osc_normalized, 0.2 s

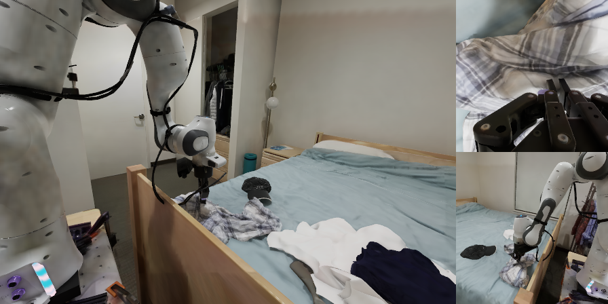R 470 65 192, 2 0 -100, 41 91 1, 10. Camera 82 -503 594, 64 72 -26, 75 -65 6

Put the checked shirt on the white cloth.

[0.002, 0.000, 0.104, 0.000, 0.000, 0.000, 1.00]
